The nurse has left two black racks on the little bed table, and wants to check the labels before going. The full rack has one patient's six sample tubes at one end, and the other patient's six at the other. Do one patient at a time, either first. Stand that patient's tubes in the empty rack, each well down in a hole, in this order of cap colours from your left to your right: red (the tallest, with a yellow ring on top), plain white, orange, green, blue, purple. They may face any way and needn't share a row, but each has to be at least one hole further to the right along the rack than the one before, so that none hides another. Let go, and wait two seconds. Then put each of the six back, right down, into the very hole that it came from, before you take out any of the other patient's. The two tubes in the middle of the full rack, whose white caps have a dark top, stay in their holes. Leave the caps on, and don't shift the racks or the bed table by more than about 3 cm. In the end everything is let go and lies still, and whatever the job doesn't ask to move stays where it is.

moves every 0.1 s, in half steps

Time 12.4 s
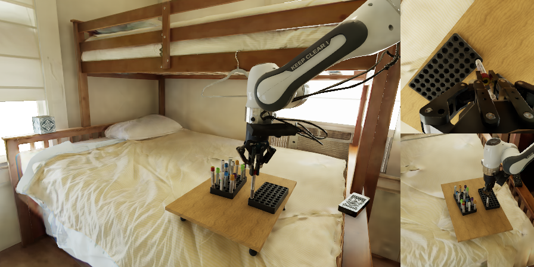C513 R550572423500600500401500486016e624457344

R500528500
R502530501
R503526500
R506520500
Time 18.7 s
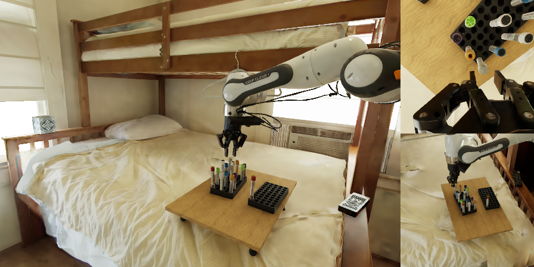C513 R538576480498600499404497473034e607493382

R498548496
R498540496
R500524500
R499512502
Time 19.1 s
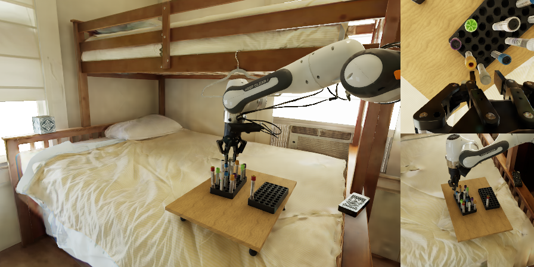C513 R538582478498600499404497472034e607493382

R499502504
R498498506
R498498506
R496498505
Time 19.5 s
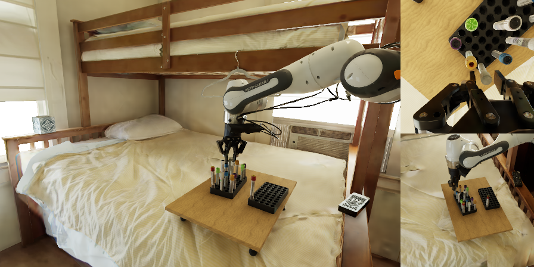C513 R538582479497600499404497472034e608493383

hold
hold
hold
R500496497
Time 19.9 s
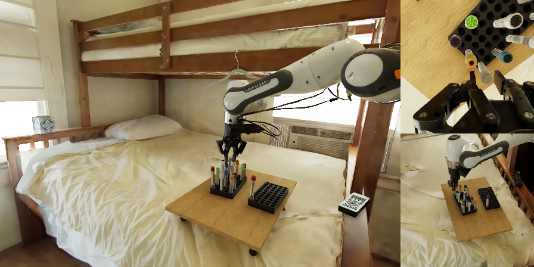C513 R537582479496600500404497473034e608492382

R500498497
hold
hold
hold
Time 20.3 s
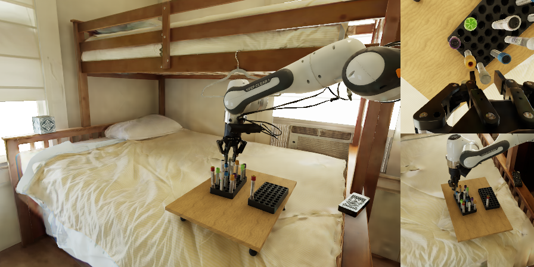C513 R537582479496600500404496472034e608492382

hold
R502500501500500500466
R500500503500500500466
R502500501500500500469
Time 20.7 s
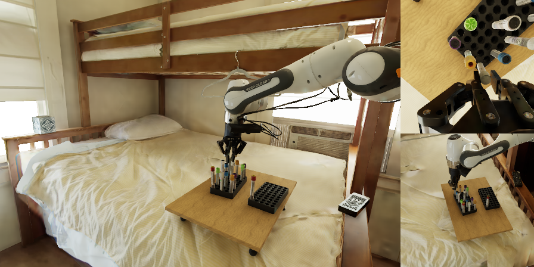C513 R537582479496600500404496473019e608492382

R503500500500500500478
R504484495500500500484
R506468492500500500484
R505422494501500498484
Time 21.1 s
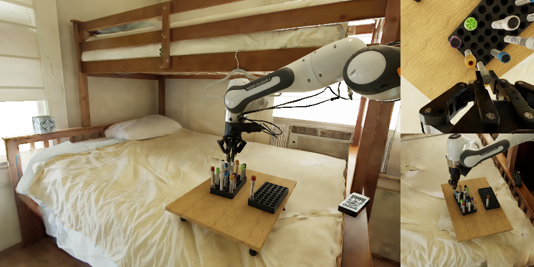C513 R537580479495600501404496473016e609491382

R504380495
R506344490
R506324487
R522356446
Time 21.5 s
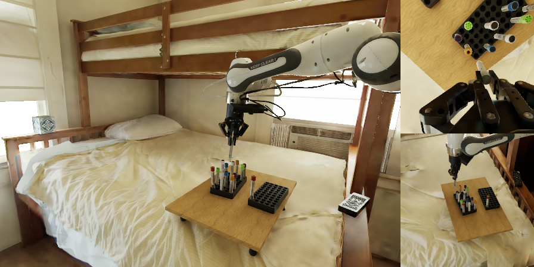C513 R538559478495600502404496472016e611484378

R536394408495500496490
R554462365494500495490
R571508332492502494490
R579540316494504495490
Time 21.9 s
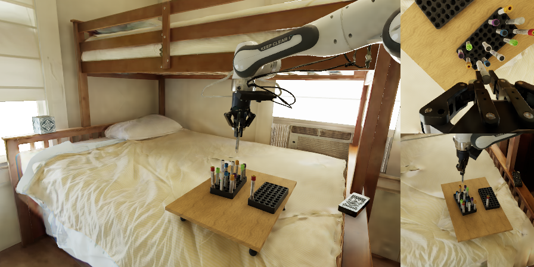C513 R543550464498600502404499471016e616471366

R587556307495504496490
R594568302495506496490
R597574302496506499490
R587576322497506500490
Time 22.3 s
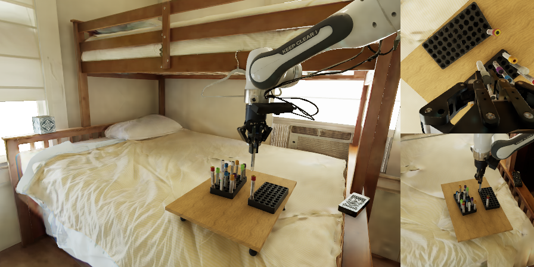C513 R554560438502600500405502470016e625459349

R578574346500506503490
R556570387502506504490
R536568423500506506490
R516552459500506506490
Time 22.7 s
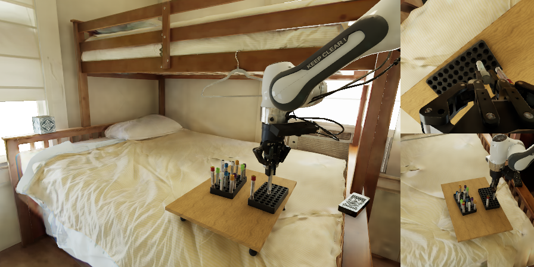C513 R563573420503600500405503470016e629454337

R501536483499506507490
R493514496499506507490
R488500505499506507490
R485492508499506507490
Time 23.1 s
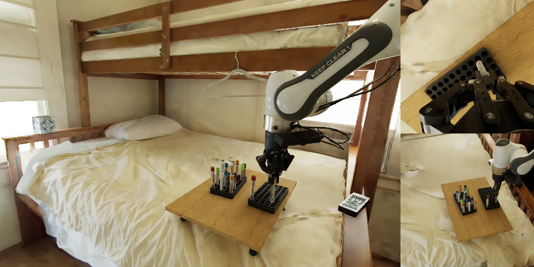C513 R565577418503600500405503470016e630454336

R485490508500506506490
R485490508499506504490
R486490507499506504490
R486490507499504504490
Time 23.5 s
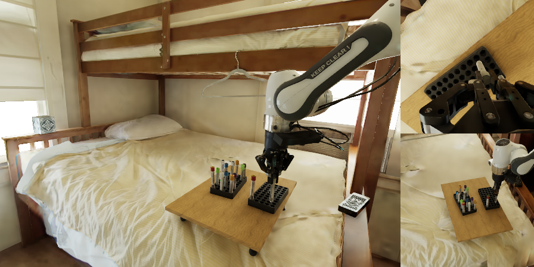C513 R564577418501600500404501472016e630454336

R489490507
R492492506
R496496505
hold
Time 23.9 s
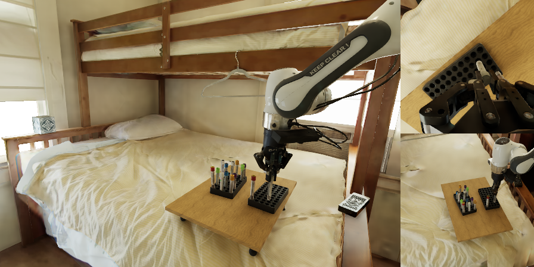C513 R563575419500600501404500473016e630454336

hold
hold
hold
hold
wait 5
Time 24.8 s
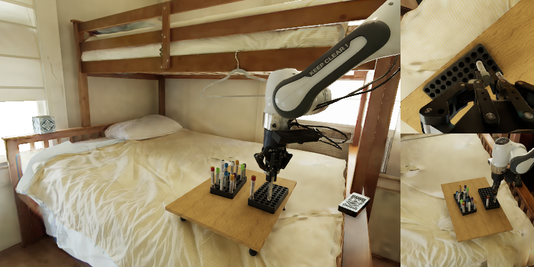C513 R563576419500600500404500473016e630454337

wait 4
R501502498
R501504496
R501508498
R501512498
R501518498
R500524500
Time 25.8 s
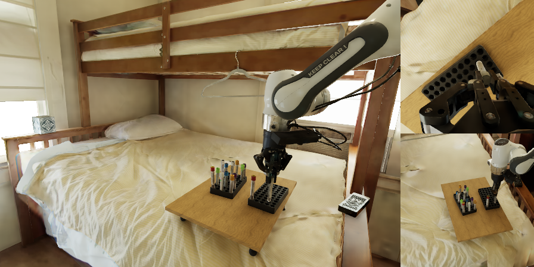C513 R563577418501600499404500473016e629455338

R500528503
R500530503
R500526503
R502522501
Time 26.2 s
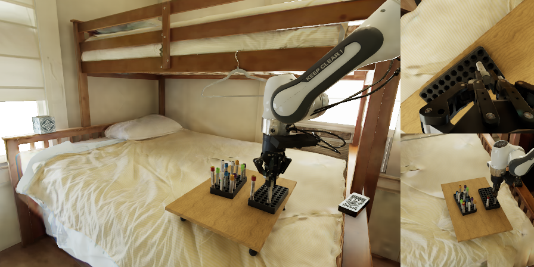C513 R563580418501600498404500473016e628455340

R502516501
R503510503
R503508503
R503506503
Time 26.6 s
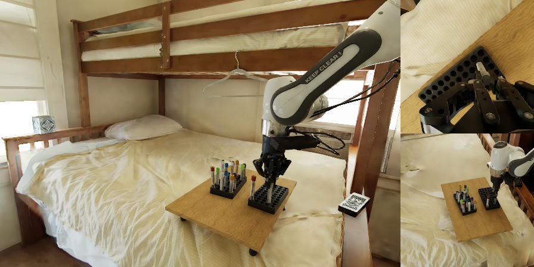C513 R563581418500600498404500473016e628455340

R504506501
R504502501
hold
R503496500
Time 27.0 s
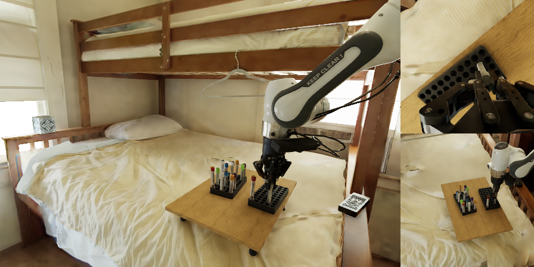C513 R563582419500600500404500472016e628455340

R503496500
R501496498
R501496498
R501496498
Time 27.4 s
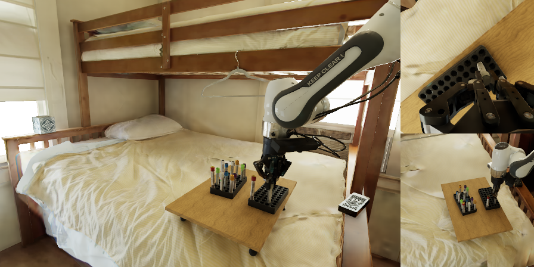C513 R563582419500600500404500472016e628455340

hold
hold
hold
hold
hold
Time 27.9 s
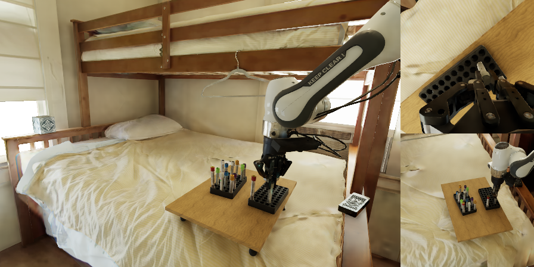C513 R563582419500600500404500473016e628455340

R500500500500500500518
R500500500500500500518
R500500500500500500518
R500500500500500500510
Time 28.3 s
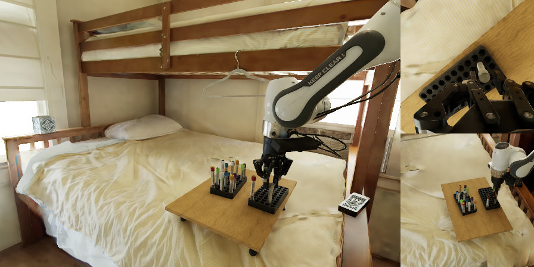C513 R563582419500600500404500472033e628455339

R501482498
R503464497
R500432503
R499406504
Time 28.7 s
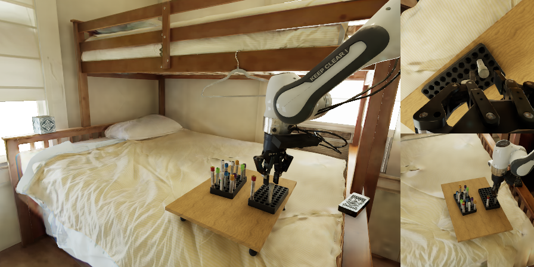C513 R563577419500600502404501473034e629454338

R484410547
R468426588
R452464632493500502500
R444500665492498501500
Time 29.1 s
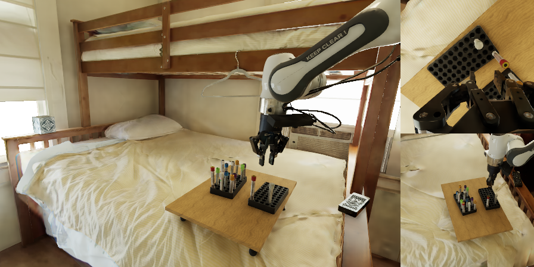C513 R560564430499600505403500474034e629455339

R439530684490498499500
R434546690488496498500
R434548680488496498500
R437544671490496497500
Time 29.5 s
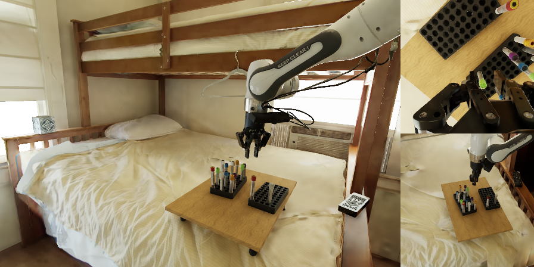C513 R553567454499600503403500475034e621464359

R444536647491496498500
R451530623493496499500
R462524591493494499500
R470520566494494498500
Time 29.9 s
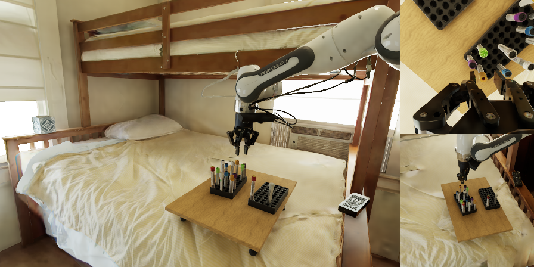C513 R548569469499600502403500475034e616475372

R479516540494494498500
R485514524494494498500
R491514514496494499500
R495512509496494499500
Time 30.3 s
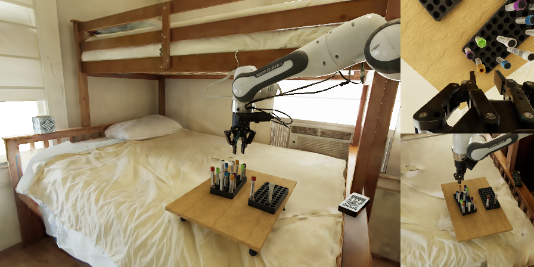C513 R545570473499600502403500475034e614480375

R498514506496494499500
R498514506494496498500
R498514506
R496510505
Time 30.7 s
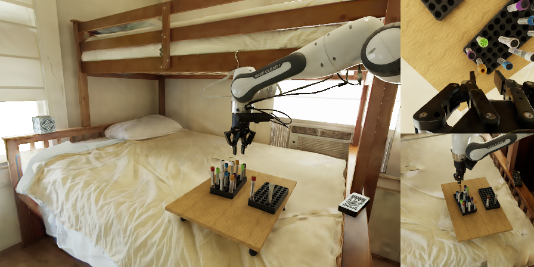C513 R545571474501600500404501473034e613482377

R495506503
hold
R498496499
R500496497
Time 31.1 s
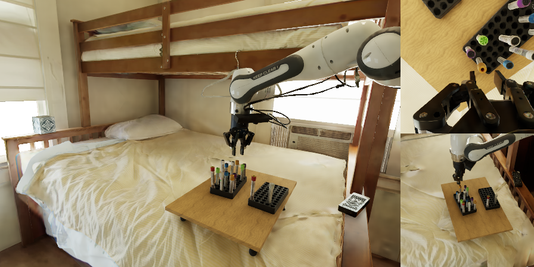C513 R545572475501600500404501473034e612483378

R501496496
R501498496
R501500496
R501500496
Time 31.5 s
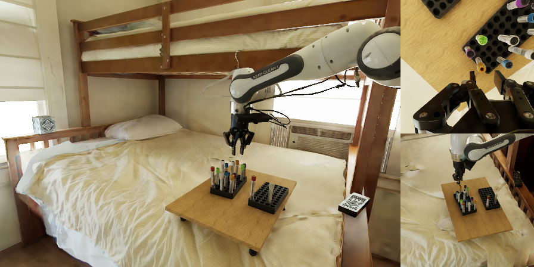C513 R545572475500600499404500473034e612483378

R501500496
R503500497
R503500497
R501512498
R500526500
R499546502
R497564503
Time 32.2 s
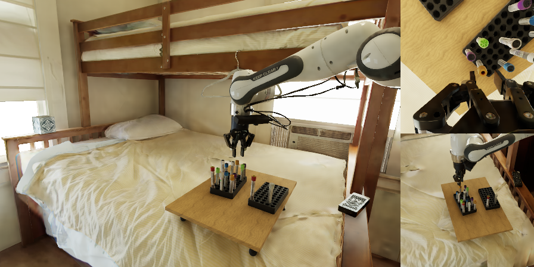C513 R545573474501600498404500473034e612483378

R496562505
R496554505
R495534506
R496516507506500502500
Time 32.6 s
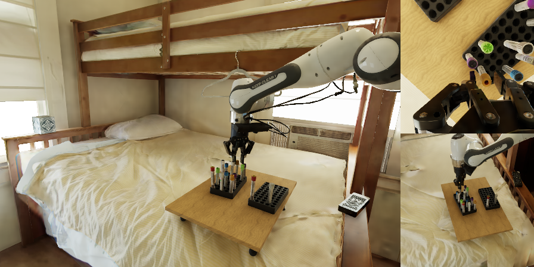C513 R545581473501600497404500473034e611485379

R495506509506500502500
R495504509506500502500
R496504507
R496504507
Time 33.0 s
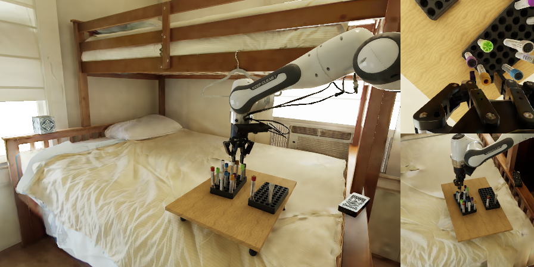C513 R545582474500600498404500473034e611485379

R499504504
hold
hold
hold
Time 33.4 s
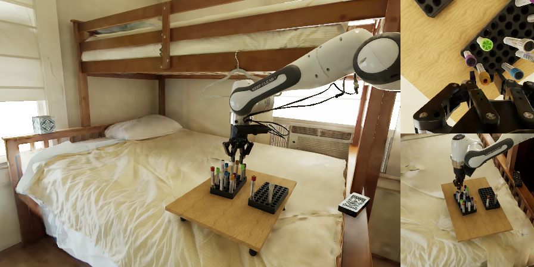C513 R544583474499600499404499473034e611485379

R503496500
R503496500
R503496500
hold
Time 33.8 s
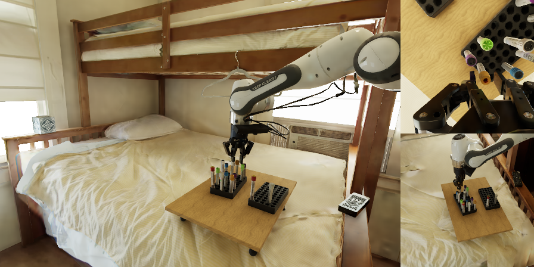C513 R545582474500600500404500473034e612485379

hold
hold
R500500500500500500466
R500500500500500500466
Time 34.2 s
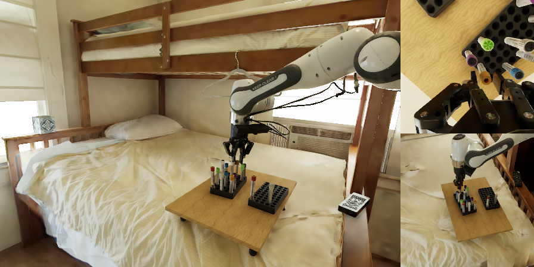C513 R545582474500600500404500472031e612485379

R501500498500500500469
R501500496500500500478
R504486493500500500485
R505474491500500500485
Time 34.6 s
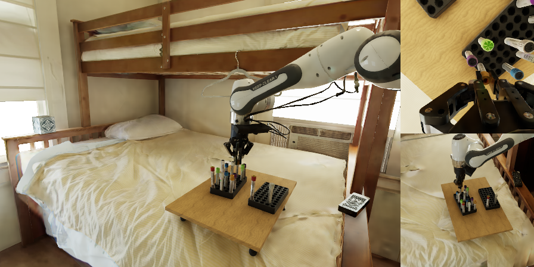C513 R545581474500600500404500472016e612484378

R504436493500500500485
R502402494
R502368491
R499346492
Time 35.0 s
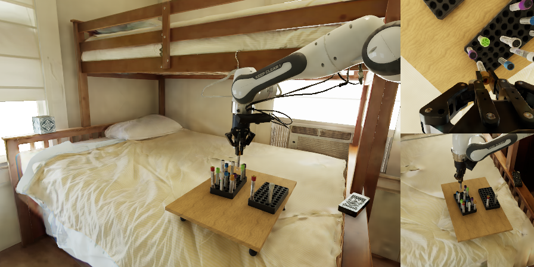C513 R546568474501600502404501473016e613480375

R504366461
R511396431
R523458386493500502490
R536506352493500502490
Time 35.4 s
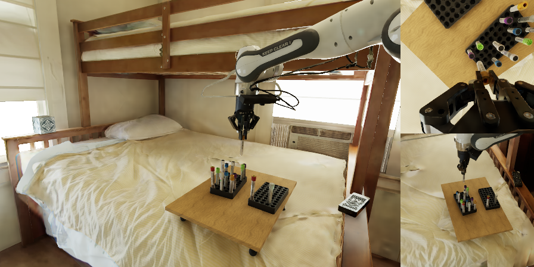C513 R548553466501600502404502472016e617472367

R546548334493500502490
R551570328
R549582345
R547584364
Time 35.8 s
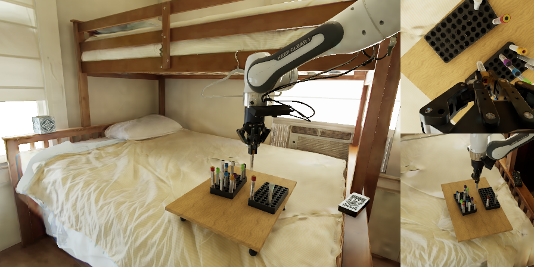C513 R553561447503600500404503472016e622462355

R533580402500502506490
R520572433499502507490
R507552464499502507490
R497536482499502507490
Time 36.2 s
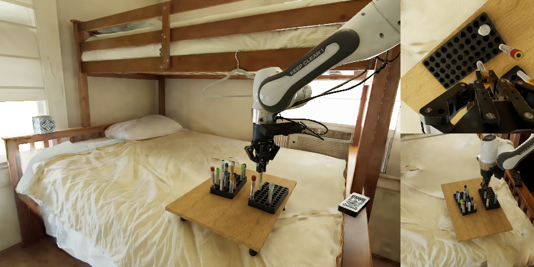C513 R559575434503600500404503471016e625458348

R491516495499502507490
R486502501498502506490
R485494503499502504490
R483492504499502504490
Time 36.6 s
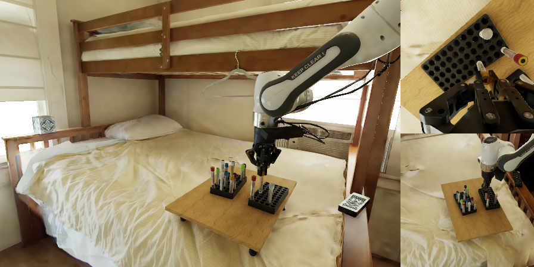C513 R560577433503600500404503472016e625458348

R483492504499502504490
R483492504
R483492504
R488494505
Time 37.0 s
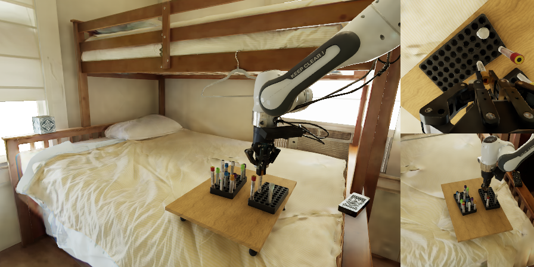C513 R558576433501600500404501472016e625458348

R492496506
R496500505
hold
R500504500
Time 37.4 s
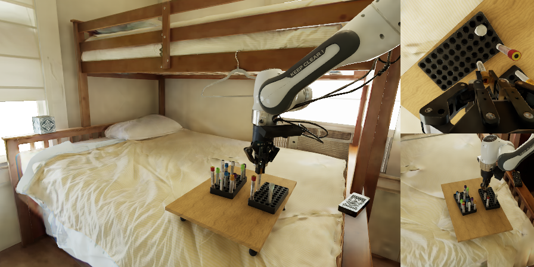C513 R558575434500600501404500473016e625458349

R498504499
R498504499
R500504500
hold
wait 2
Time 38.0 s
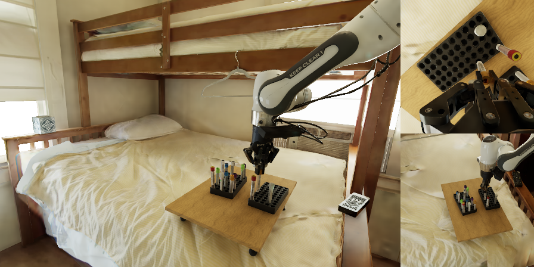C513 R558576434500600500404500473016e625459349

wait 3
R503500497
R503502497
R503506497
R501510498
R501518498
R500524500
R500528500
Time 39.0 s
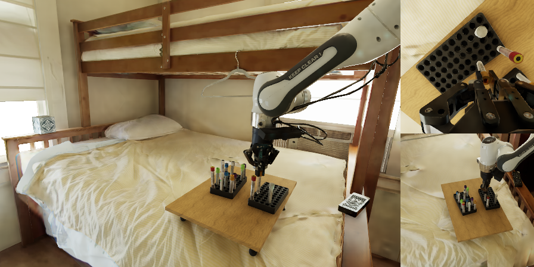C513 R558578433501600499404501473016e624459350

R499530502
R500526503
R500522503
R500514503
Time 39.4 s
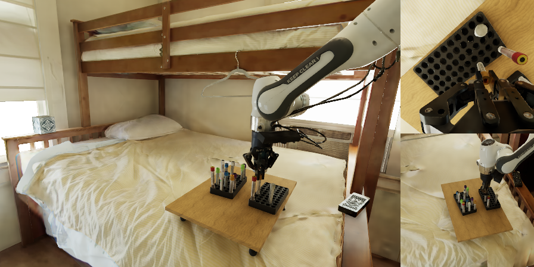C513 R558581433501600498404500473016e624460352

R502510504
R502506504506500502490
R502506504506500502490
R502506504506500502490
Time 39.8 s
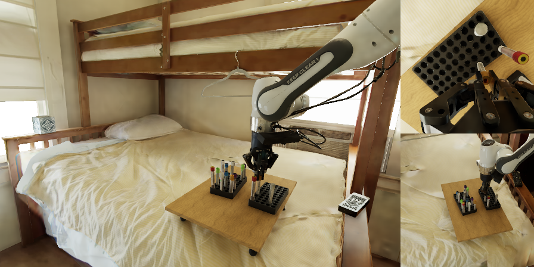C513 R557581433501600498404500473016e624460352

R503504503
R504502501
R504498501
R504496501
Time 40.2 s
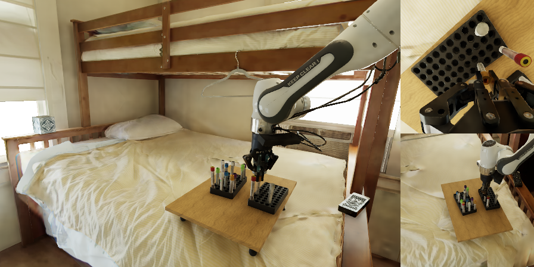C513 R557582433500600499404499473016e624460352

R504496501
R504496501
R504496498
R504496498
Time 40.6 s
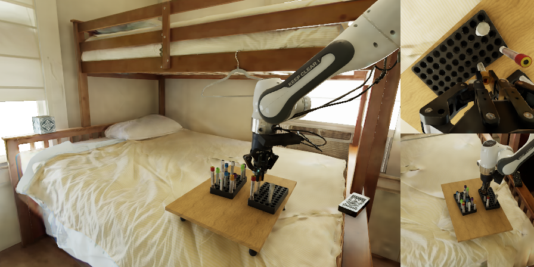C513 R557582434500600500404500472016e624460352

hold
hold
hold
hold
hold
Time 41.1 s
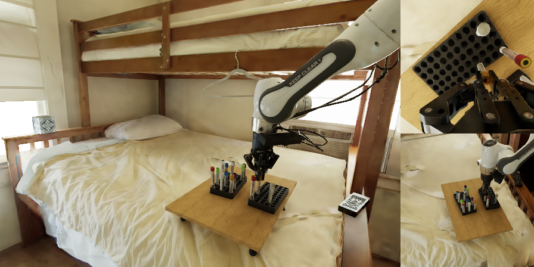C513 R558582434500600500404500472016e624460351

R498502499498500499519
R498500499498500499519
R498500499498500499519
R498500499498500499510
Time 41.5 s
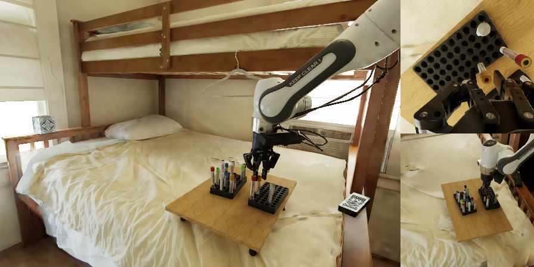C513 R558582434500600500404500472034e624460351

R500482497
R501466496
R497432500500502500500
R493406505500504500500
